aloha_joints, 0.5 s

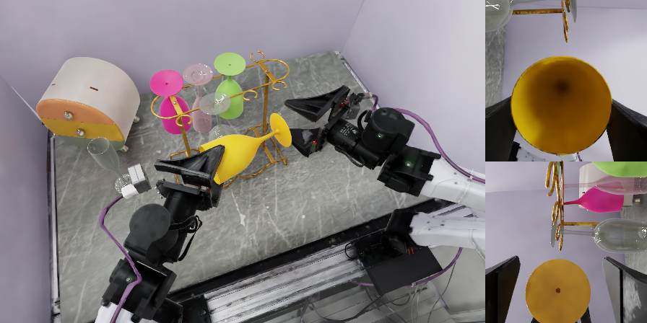R joints 38 51 37 12 10 90, 272 -81 329, 88 48 -2, -2 -1 -100, 91. L joints -42 35 34 0 -9 -90, 211 99 336, 83 -55 0, 0 0 100, 82. Camera -85 147 833, 49 -16 -86, -32 -95 0
[-0.735, 0.606, 0.594, 0.005, -0.151, -1.562, 0.90, 0.664, 0.892, 0.650, 0.218, 0.168, 1.570, 0.99]

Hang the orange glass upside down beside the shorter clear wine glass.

[-0.735, 0.606, 0.594, 0.000, -0.151, -1.562, 0.45, 0.740, 0.889, 0.662, 0.205, 0.158, 1.570, 1.00]
